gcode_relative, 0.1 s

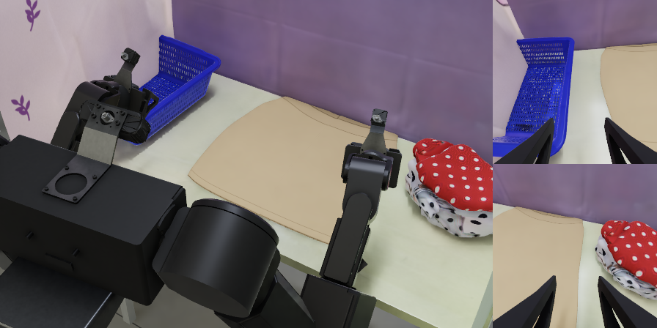R 628 -283 193, 87 9 -49, 12 -99 3, 45. L 621 232 194, 87 -10 -48, -15 -99 -6, 53. Base. Camera -347 -442 1027, 68 30 -66, 41 -91 0

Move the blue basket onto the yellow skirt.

T1 G91 G1 X6.0 Y-9.3 Z-3.2 A-0.5 B1.2 C1.0 S46.0
T2 G91 G1 X9.0 Y-0.7 Z-4.2 A1.1 B2.0 C0.0 S53.4
